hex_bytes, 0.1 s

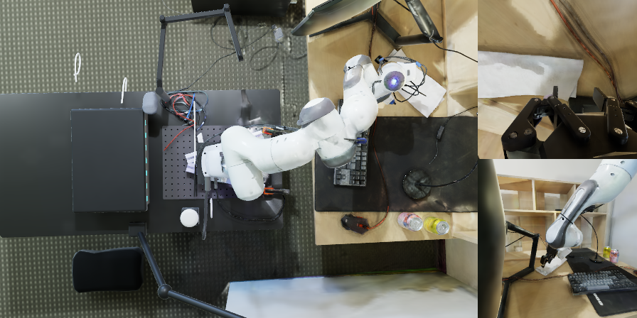R 670 1905 378, 27 91 32, -76 -1 65, 63. Camera 1981, 3 100 0, 100 -3 0

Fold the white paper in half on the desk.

7FA7FF85E80880480D748
